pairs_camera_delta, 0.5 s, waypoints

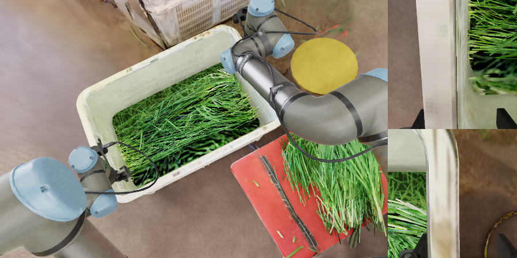R 216 -300 1339, 4 23 97, 90 -43 7, 77. L -278 197 1233, 10 36 93, 90 -43 7, 77. Camera 1496, -13 -32 -94

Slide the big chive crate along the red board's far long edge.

R: position x=-5 y=+1 z=-1 rotation rx=+0.9 ry=+0.6 rz=+0.1 grip=-1 | L: position x=-1 y=-1 z=+1 rotation rx=-0.2 ry=+0.1 rz=+0.1 grip=+1
